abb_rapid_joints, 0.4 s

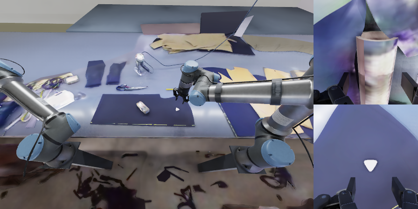R joints -29 -105 -106 -59 90 95, 379 -188 121, -1 0 -100, -58 -82 1, 54. L joints -33 -148 -51 -69 110 55, 489 1286 42, -27 22 -94, -1 -97 -23, 75. Camera -112 -14 770, 57 1 -82, 2 -100 1
T_ROB_R: MoveAbsJ [-29.1,-105.1,-106.2,-58.9,90.1,95.4], vmax, fine, tool0;
T_ROB_R: g_MoveTo 53.7;
T_ROB_L: MoveAbsJ [-32.6,-147.6,-50.9,-68.9,110.4,55.4], vmax, fine, tool0;
T_ROB_L: g_MoveTo 75.5;

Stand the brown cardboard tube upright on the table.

T_ROB_L: MoveAbsJ [-32.5,-148.3,-51.0,-68.3,110.6,55.5], vmax, fine, tool0;
T_ROB_L: g_MoveTo 34.9;
